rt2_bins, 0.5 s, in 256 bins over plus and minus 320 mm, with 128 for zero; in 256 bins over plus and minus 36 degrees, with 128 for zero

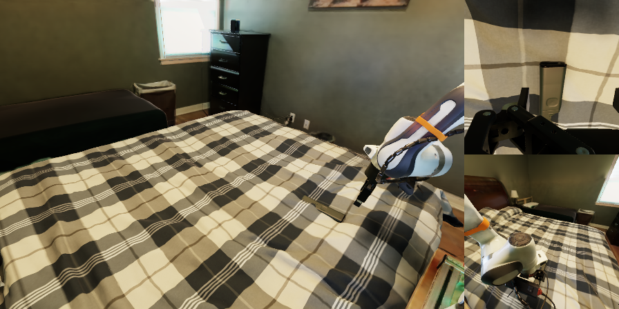R 361 -257 152, 14 0 -99, -18 98 -3, 85. Camera 180 543 713, 65 -56 -52, -63 -78 5

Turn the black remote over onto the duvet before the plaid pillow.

0 129 123 117 137 89 119 0
